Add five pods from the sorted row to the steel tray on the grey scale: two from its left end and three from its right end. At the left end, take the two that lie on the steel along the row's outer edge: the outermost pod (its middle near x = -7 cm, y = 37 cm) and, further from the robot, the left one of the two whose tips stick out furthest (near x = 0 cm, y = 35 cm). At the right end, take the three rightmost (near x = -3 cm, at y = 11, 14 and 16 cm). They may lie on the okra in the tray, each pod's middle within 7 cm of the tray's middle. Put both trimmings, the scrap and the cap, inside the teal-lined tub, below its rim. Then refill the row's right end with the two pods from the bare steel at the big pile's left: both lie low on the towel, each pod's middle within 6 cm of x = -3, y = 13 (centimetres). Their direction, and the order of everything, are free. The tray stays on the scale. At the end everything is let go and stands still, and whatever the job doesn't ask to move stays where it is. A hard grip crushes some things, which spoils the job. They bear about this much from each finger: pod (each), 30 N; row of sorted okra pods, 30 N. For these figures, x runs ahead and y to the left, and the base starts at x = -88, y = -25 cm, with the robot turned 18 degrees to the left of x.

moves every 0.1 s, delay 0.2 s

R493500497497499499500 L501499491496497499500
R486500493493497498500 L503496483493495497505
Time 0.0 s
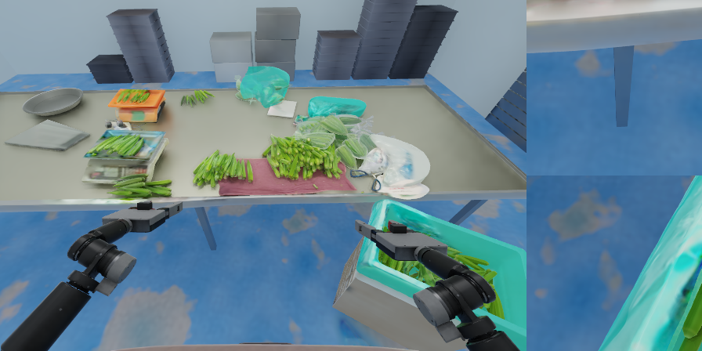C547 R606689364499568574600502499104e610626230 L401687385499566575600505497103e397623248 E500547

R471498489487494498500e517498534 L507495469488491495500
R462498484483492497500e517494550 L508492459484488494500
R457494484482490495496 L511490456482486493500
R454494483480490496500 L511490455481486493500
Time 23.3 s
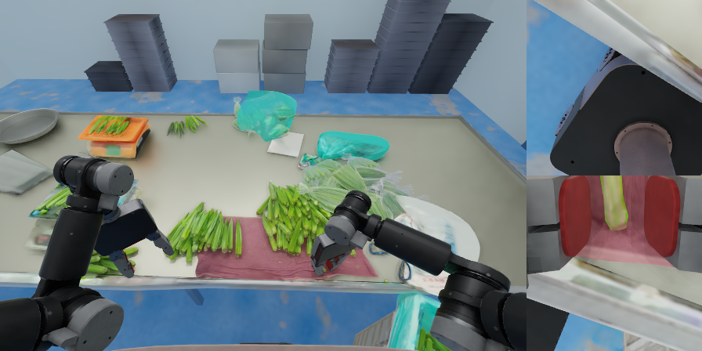C547 R556711333499600501594500533032e591602283 L407681327499600499585501553106e413607276 E500547

R503502498
hold
hold
hold
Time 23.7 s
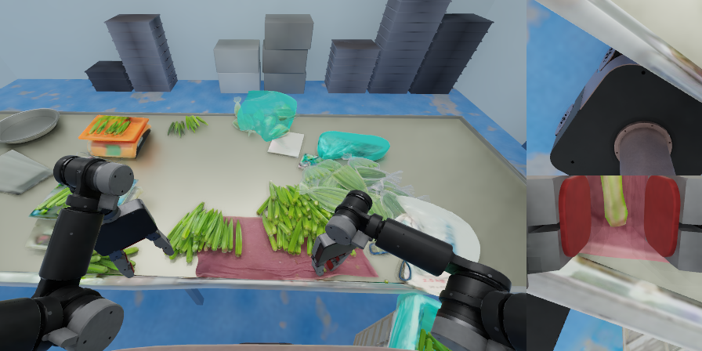C547 R556712333500600501594500533032e591602283 L407681327499600499585501553106e413607276 E500547

R499501500500500500496
hold
R499501500
R499502500
R499502500499500500496
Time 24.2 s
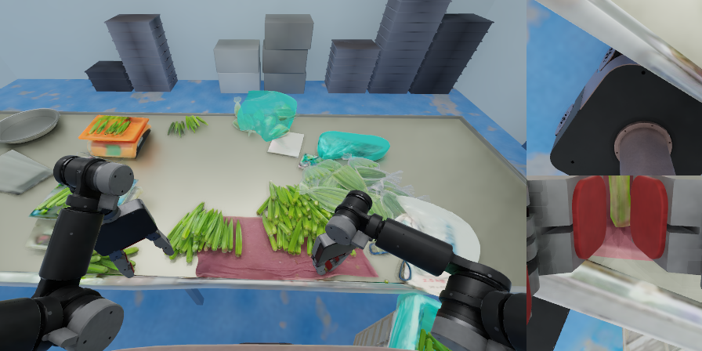C547 R556712333500600501594500533023e591602283 L407681327499600499585501553106e413607276 E500547

R499502500499500500490
R499501501500500500495
R499501500
hold
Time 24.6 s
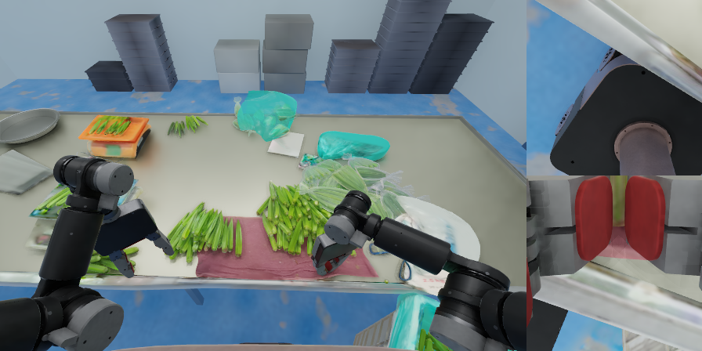C547 R557713333500600500594500533014e590601284 L407681327499600499585501553106e413607276 E500547

hold
R500501500500500500506
hold
hold
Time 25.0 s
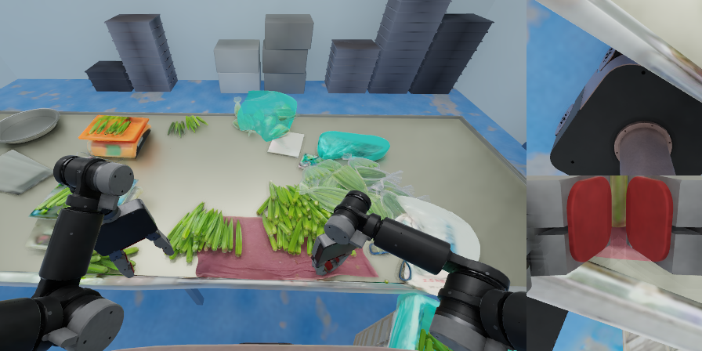C547 R556713333500600500594500533012e591601284 L407681327499600499585501553106e413607276 E500547

hold
R500492501
R499483501
R502477499
R506475496
R506480496
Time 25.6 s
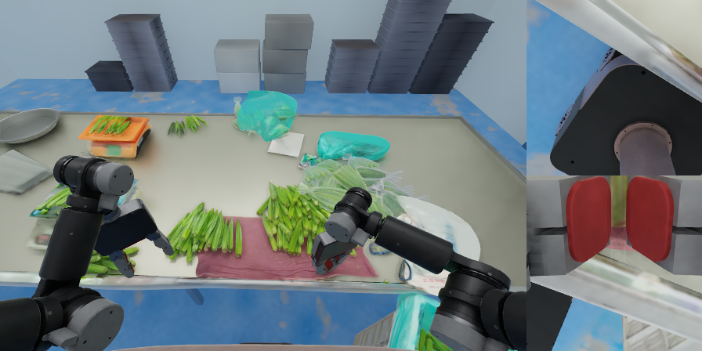C547 R556707333500600500594500534012e592602284 L407681327499600499585501553106e413607276 E500547

R505487496
R503494498
hold
hold
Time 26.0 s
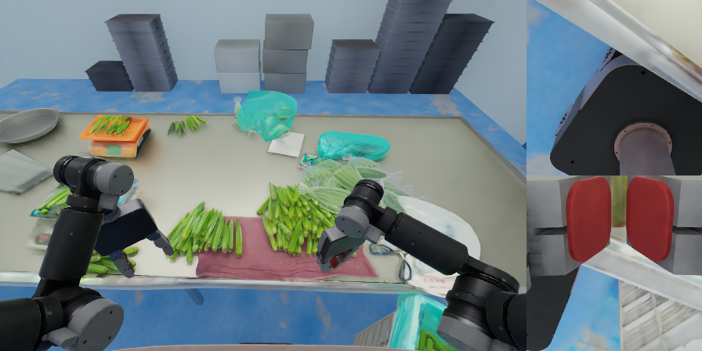C547 R559701331500600500594500534012e595603283 L407681327499600499585501553106e413607276 E500547

hold
R508500499500502500500
R517499497500504500500
R534500495500509500500
R545500494500513500500
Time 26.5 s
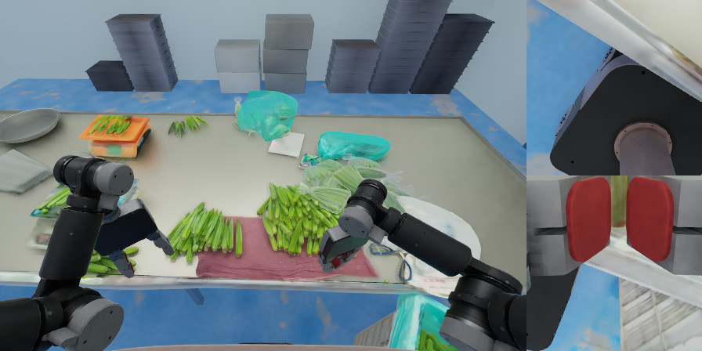C547 R562700330500600500595500531012e599604281 L407681327499600499585501553106e413607276 E500547

R555499493500515499500
R562499492500517500500
R564499491500517500500
R564499491500517500500
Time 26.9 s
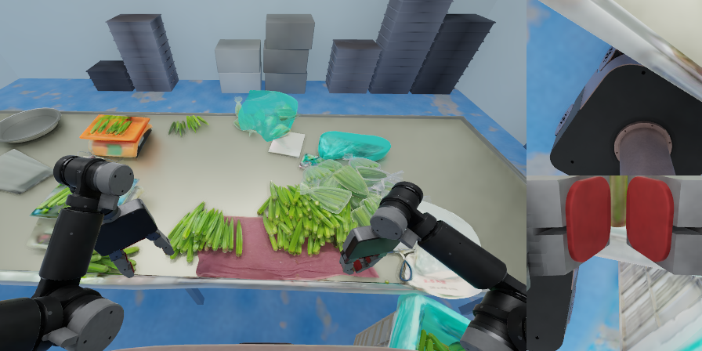C547 R584700328499600500600501509012e611608275 L407681327499600500585501553106e413607276 E500547

R561499490500517500500
R560499488500518499500
R553500480500518499500
R547502473500517500500
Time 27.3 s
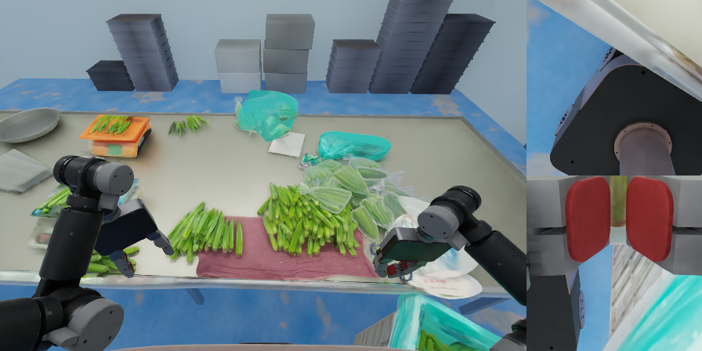C547 R611699323500600500598500483012e625611265 L407681327499600500585501553106e413607276 E500547

R539504464499517500500
R533504457499519500500
R524506449500519500500
R518508442500518500500
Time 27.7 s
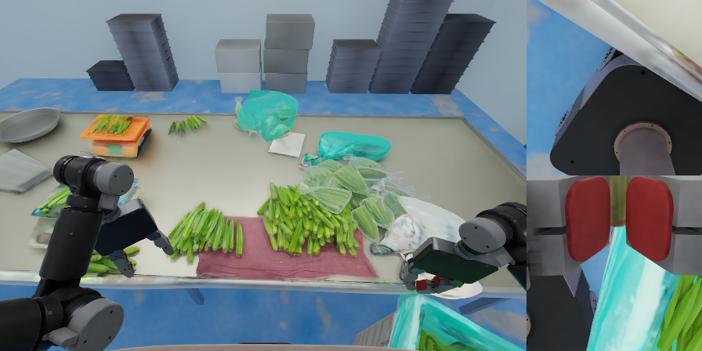C547 R629701306499600500589501453012e631614247 L407681327499600500585501553106e413607276 E500547

R515508438500518500500
R513508437500519500500
R511511441499518500500e475505447
R511514444499517500500e471502452
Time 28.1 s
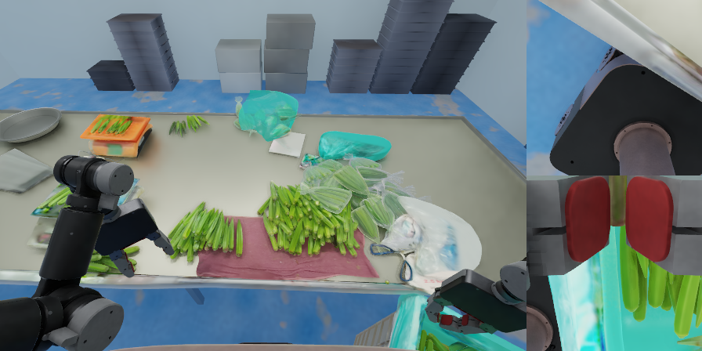C547 R635703284500600501575501433012e628617227 L408681328500600500585501553106e413607276 E500547

R507524461500512500500
R504532474499506500500
R501538486
R500543494
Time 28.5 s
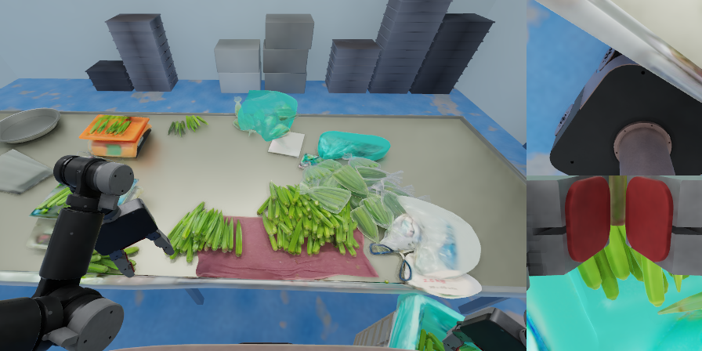C547 R638713267500600501561500421012e620618212 L408680328500600500585501553106e413607276 E500547

R500537498e490503502
R499529498e491503504
R498524501
R499521499
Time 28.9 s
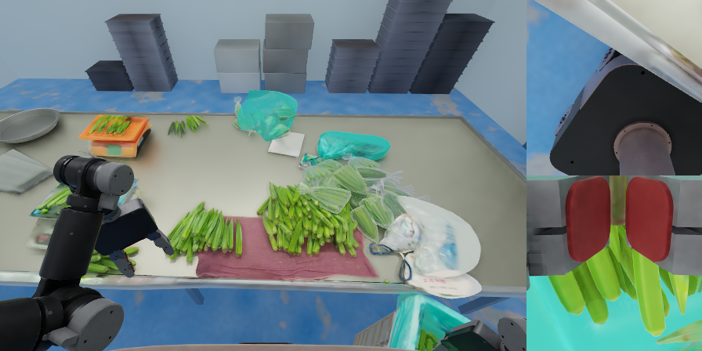C547 R639728266500600500561500420012e617618210 L408680328500600500585501553106e413607276 E500547

R500517499
R500514499
R500507500
hold
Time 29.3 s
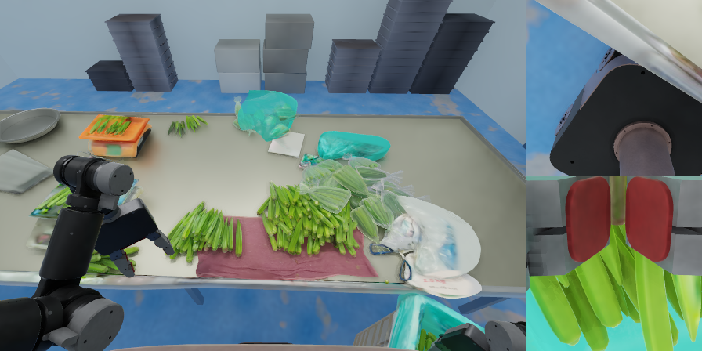C547 R639736265500600500560500420012e616619211 L408680328500600500585501553106e413607276 E500547

hold
hold
R500498500500500500517
R500497500500500500517
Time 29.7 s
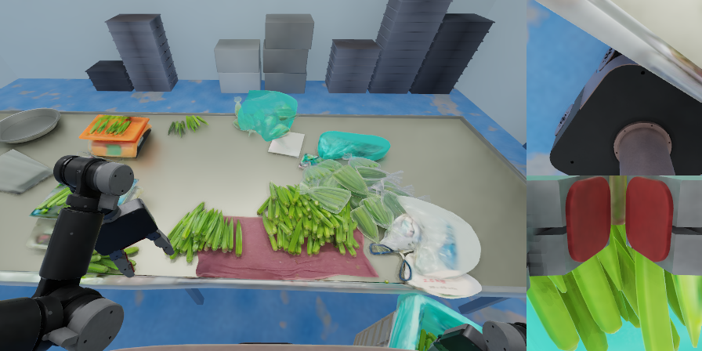C547 R639736265500600500560500420012e616619212 L408680328500600500585501553106e413607276 E500547

R500497500501500500518
R500497500500500500518
hold
hold
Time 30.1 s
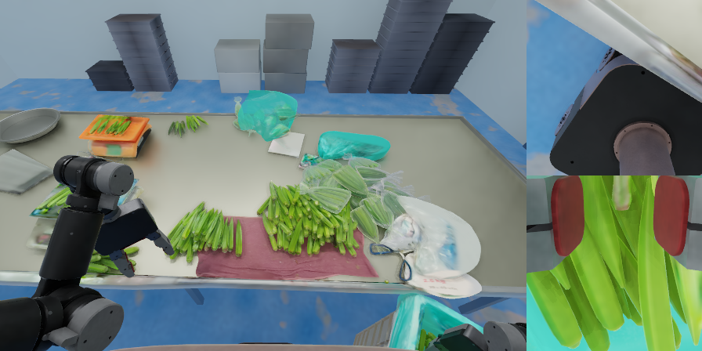C547 R639735265500600499561500421042e616619211 L408680328500600500585501553106e413607276 E500547

hold
hold
R500500500500500500507
hold
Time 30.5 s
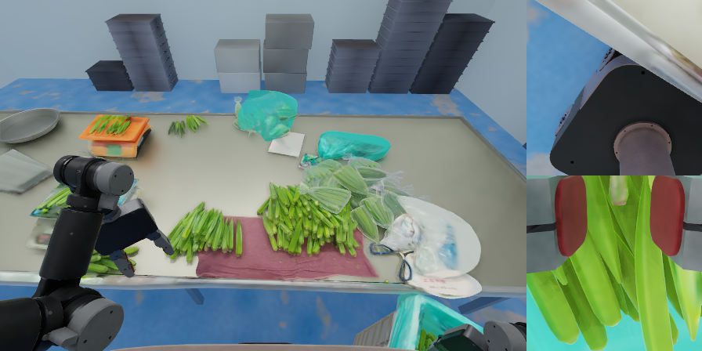C547 R639735265500600499561500421044e616619211 L408680328500600500585501553106e413607276 E500547

hold
R500500500500500500508
hold
hold
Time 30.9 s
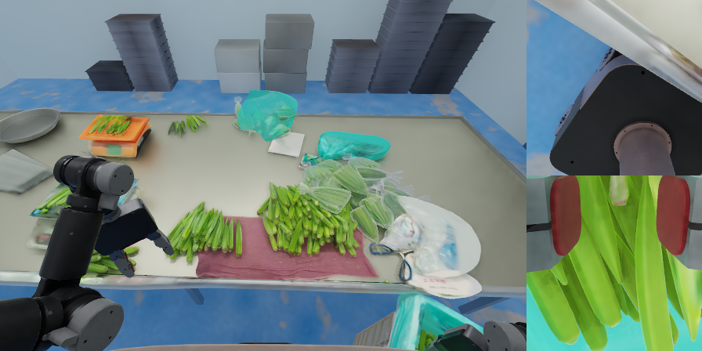C547 R639735265500600499561500421038e616619211 L408680328500600500585501553106e413607276 E500547

R500500500500500500505
hold
hold
hold
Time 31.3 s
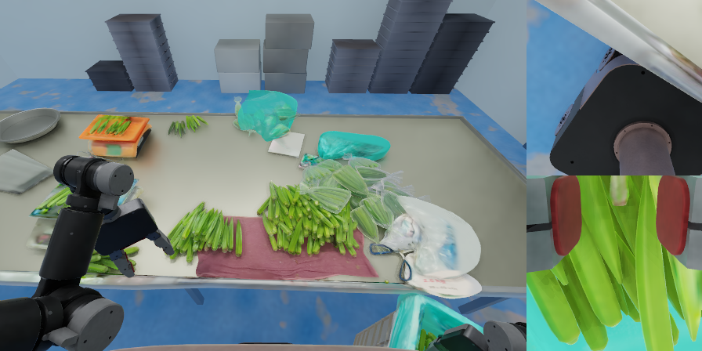C547 R639735265500600499561500421036e616619211 L408680328500600500585501553106e413607276 E500547

R500500500500500500507
hold
hold
R500500501500500500508
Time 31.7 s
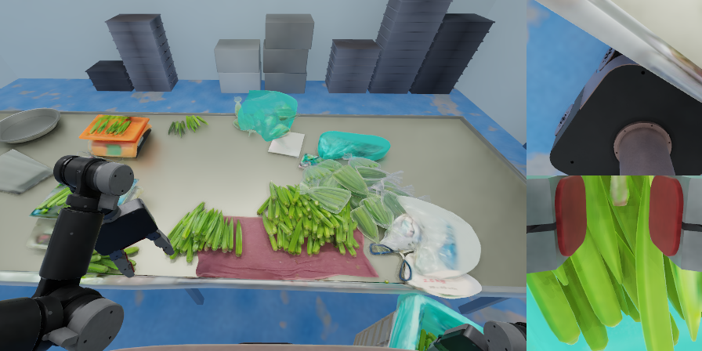C547 R639735265500600499561500421036e616619211 L408680328500600500585501553106e413607276 E500547

hold
hold
R500500500500500500507
hold
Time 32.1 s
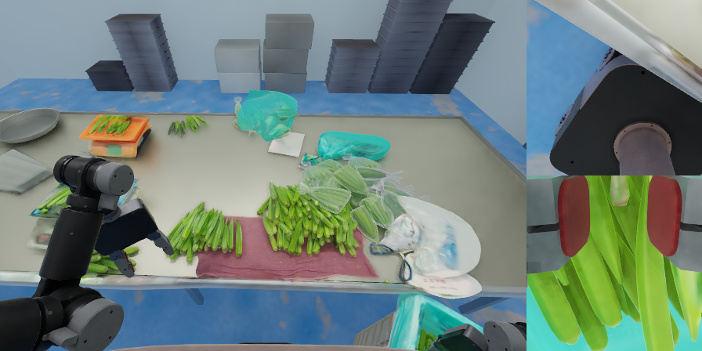C547 R639735265500600499561500421043e616619211 L408680328500600500585501553106e413607276 E500547

hold
hold
R500500500500500500505
hold
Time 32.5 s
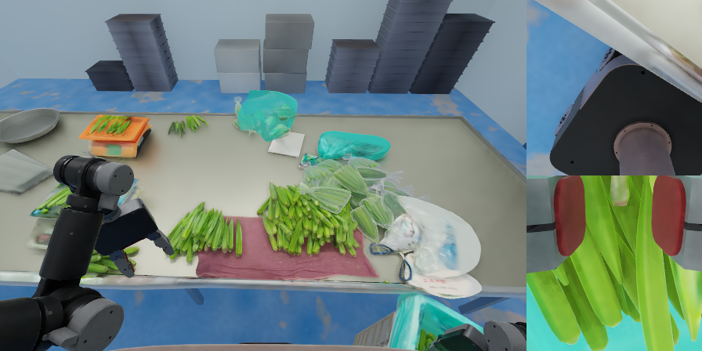C547 R639735265500600499561500421044e616619211 L408680328500600500585501553106e413607276 E500547

hold
R500500500500500500507
hold
hold
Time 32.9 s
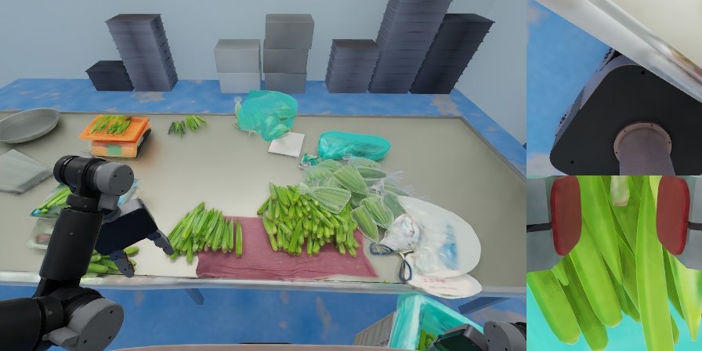C547 R639735265500600499561500421040e616619211 L408680328500600500585501553106e413607276 E500547

R500500500500500500509
hold
hold
R498492499500499500511
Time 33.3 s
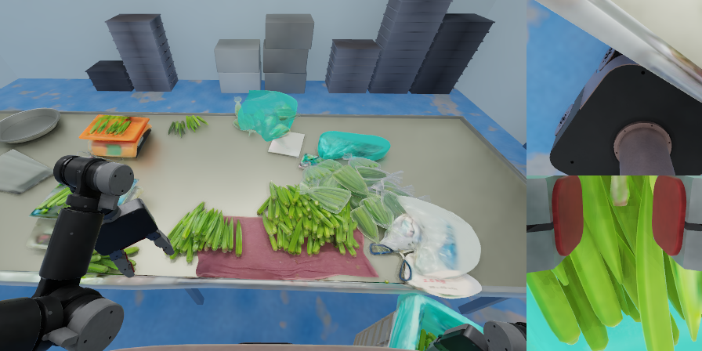C547 R639735265500600499561500421039e616619211 L408680328500600500585501553106e413607276 E500547

R498483498
R496468496500500500507
R495455494501500500511
R493448496501500500509
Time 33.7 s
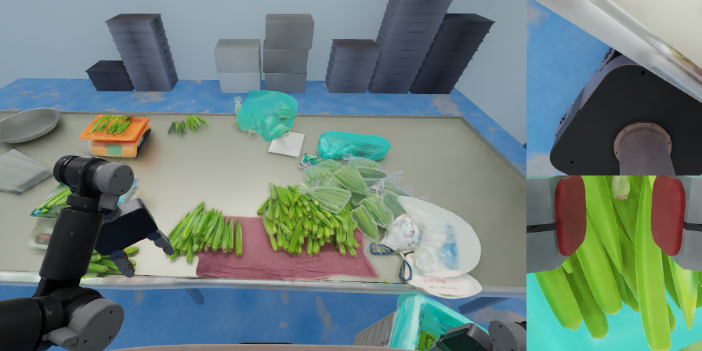C547 R638727264500600499561500421050e615619210 L408680328500600500585501553106e413607276 E500547

R492445497500501500512
R489454513501495500508
R486464527501490501513
R476476545501486502507
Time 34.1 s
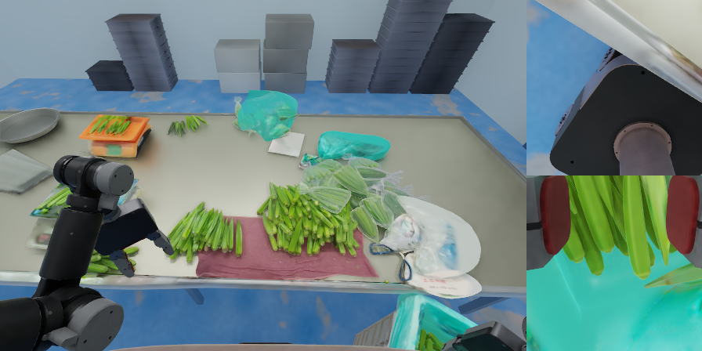C547 R636706263502600499565498424064e610620215 L408681328500600500585501553106e413607276 E500547

R478486560502480501510e508503543
R480491559501478500507
R482492560501478499509
R481492559500478500506e525492542
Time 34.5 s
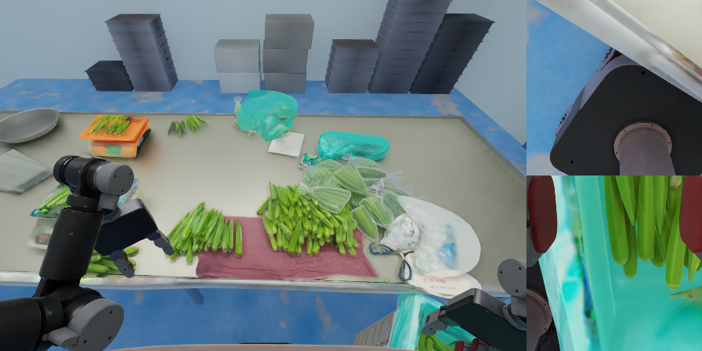C547 R626698284499600500582500443075e603623238 L408681327500600500585501553106e413607276 E500547

R481492561500478500509e530487544
R485493557500479499506
R484493553500480500507
R486494544501484500500
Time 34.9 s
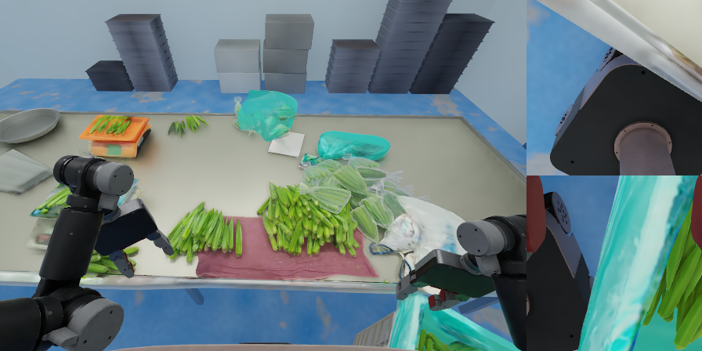C547 R618696309499600499596500472085e612619255 L408681327499600499585501553106e413607276 E500547

R490494536501487499506e519480528
R493496524500491500511e523482520
R500497515500495499500
R500499507
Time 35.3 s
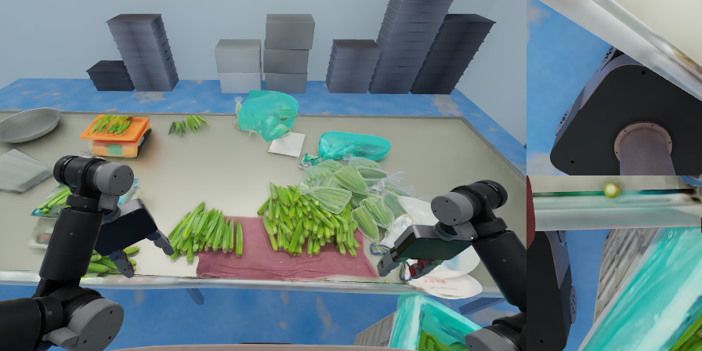C547 R612693326499600501600501494087e617612268 L407681327499600499585501553106e413607276 E500547

Re505497502
Re505498500
R501500499500500500506
hold
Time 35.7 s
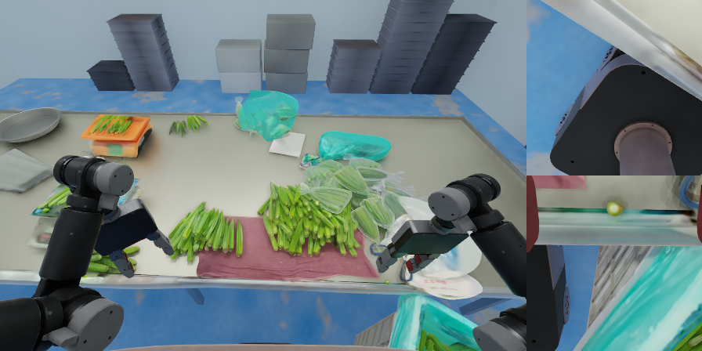C547 R612693327500600500600500495091e619609270 L408681327499600499585501553106e413607276 E500547

hold
R500500500500500500506
hold
hold
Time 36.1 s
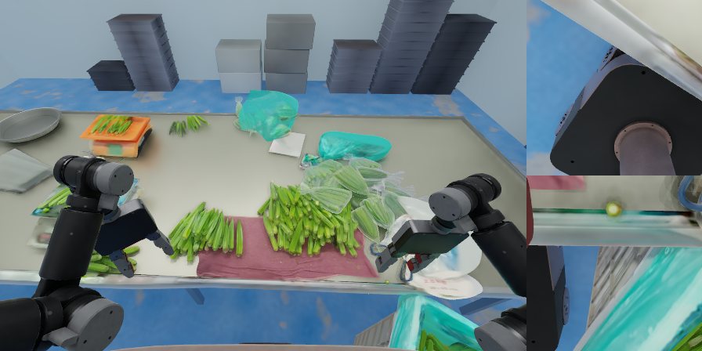C547 R612693327499600500600501495086e620609270 L408681327499600499585501553106e413607276 E500547

R500500500500500500505
hold
hold
hold
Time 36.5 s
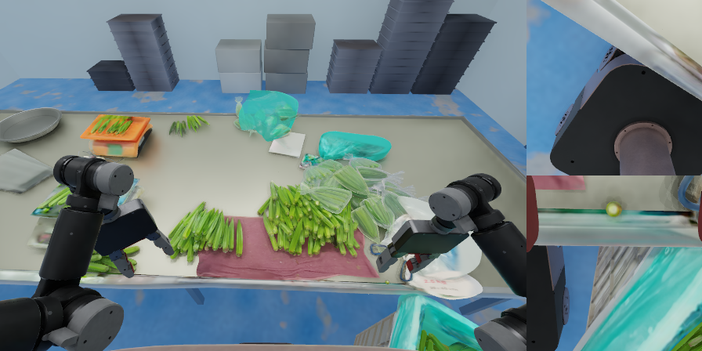C547 R612693327499600500600501495089e620609270 L407681327499600499585501553106e413607276 E500547

hold
hold
hold
hold
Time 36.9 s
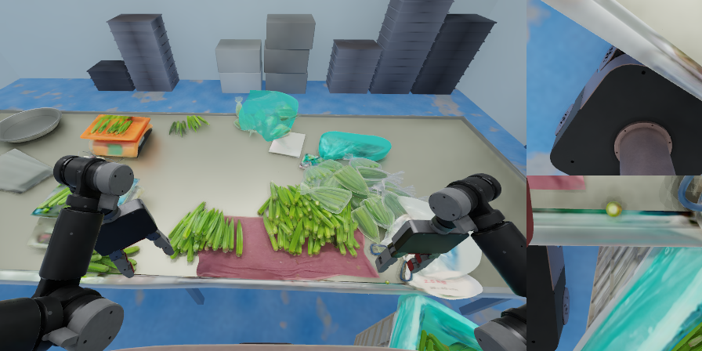C547 R612693327499600500600501495089e620609270 L408681327499600499585501553106e413607276 E500547

R501500500500500500505
hold
hold
R500500500500500500506
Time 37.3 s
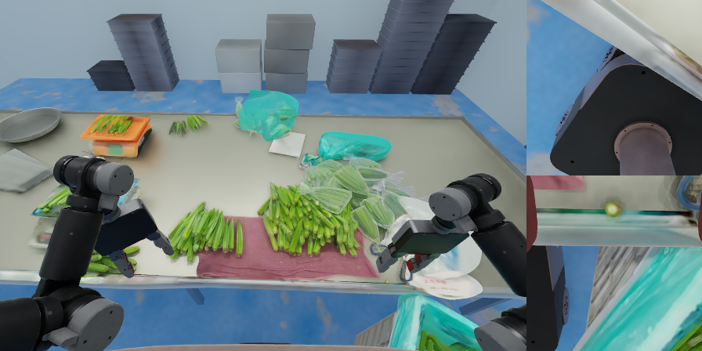C547 R612693327500600500600500495085e620609270 L407681327499600499585501553106e413607276 E500547

hold
hold
hold
hold
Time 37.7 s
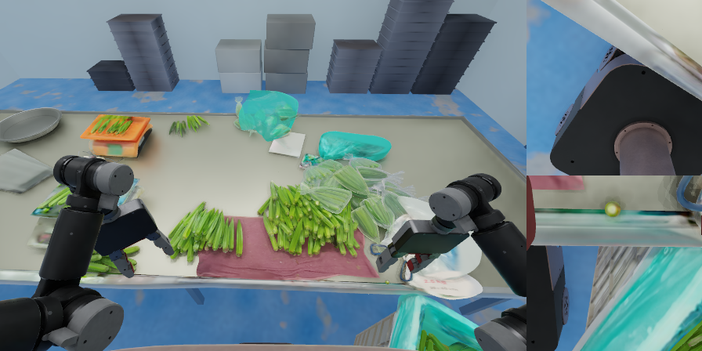C547 R612693327500600500600500495090e620609270 L407681327499600499585501553106e413607276 E500547

hold
hold
hold
R500500500500500500507
